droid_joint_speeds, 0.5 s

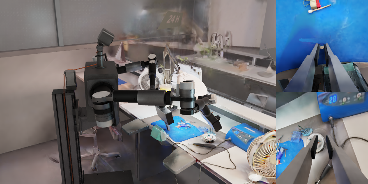R joints 6 64 -15 -80 79 44 54, 734 -183 106, 52 33 -79, 21 -94 -25, 16. L joints -12 97 24 -99 -83 72 -121, 500 26 18, 29 8 -95, 24 -97 -1, 10. Torso joints 492. Base. Camera 57 -1515 861, 14 93 -34, 99 -15 0

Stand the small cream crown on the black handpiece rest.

[0.00, 0.00, 0.00, 0.00, 0.00, 0.00, 0.00, 0.80, -0.04, -0.01, -0.04, -0.01, -0.05, 0.04, 0.01, 0.96, 0.000, 0.000, 0.000, 0.000]
